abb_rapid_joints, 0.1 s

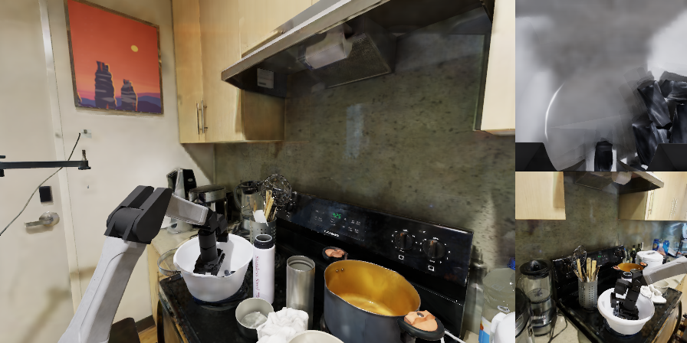R joints 20 122 93 -50 -3 -14, 380 139 34, 15 11 -98, 57 -82 -1, 33. Camera 11 -435 517, 73 67 -12, 67 -74 0
MoveAbsJ [20.4,121.9,92.7,-50.4,-2.9,-14.0], vmax, fine, tool0;
g_MoveTo 33.1;

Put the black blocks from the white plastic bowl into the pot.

MoveAbsJ [20.4,122.9,94.5,-51.1,-3.0,-14.0], vmax, fine, tool0;
g_MoveTo 0.0;
